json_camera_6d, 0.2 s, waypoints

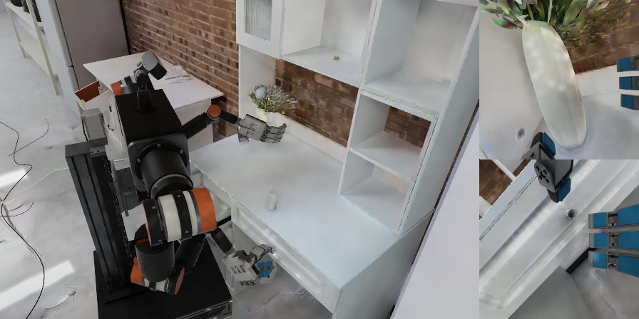R 117 380 1415, 60 -44 67, -7 -86 -50, 47, tips -100 -60 140, -105 -120 139, -80 -138 137, -53 -153 133. L 112 -167 1930, 23 -43 87, 96 -3 -26, 131, tips -104 39 146, -150 194 134, -119 209 134, -87 221 133. Camera 1019, 0 -83 -56
{"right": {"position": [0.117, 0.380, 1.415], "rotation": [-0.799, -0.255, 0.545, -0.066, -0.863, -0.501], "gripper": 0.047, "thumb": [-0.100, -0.060, 0.140], "index": [-0.105, -0.120, 0.139], "middle": [-0.080, -0.138, 0.137], "ring": [-0.053, -0.153, 0.133]}, "left": {"position": [0.112, -0.167, 1.930], "rotation": [-0.141, -0.902, -0.408, 0.964, -0.031, -0.264], "gripper": 0.131, "thumb": [-0.104, 0.039, 0.146], "index": [-0.150, 0.194, 0.134], "middle": [-0.119, 0.209, 0.134], "ring": [-0.087, 0.221, 0.133]}}

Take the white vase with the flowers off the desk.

{"right": {"position": [0.130, 0.372, 1.423], "rotation": [-0.802, -0.244, 0.545, -0.073, -0.866, -0.495], "gripper": 0.044, "thumb": [-0.100, -0.061, 0.139], "index": [-0.103, -0.117, 0.138], "middle": [-0.078, -0.135, 0.136], "ring": [-0.051, -0.150, 0.132]}, "left": {"position": [0.120, -0.191, 1.964], "rotation": [-0.138, -0.898, -0.418, 0.964, -0.026, -0.264], "gripper": 0.125, "thumb": [-0.104, 0.040, 0.146], "index": [-0.146, 0.188, 0.137], "middle": [-0.115, 0.202, 0.137], "ring": [-0.083, 0.214, 0.136]}}
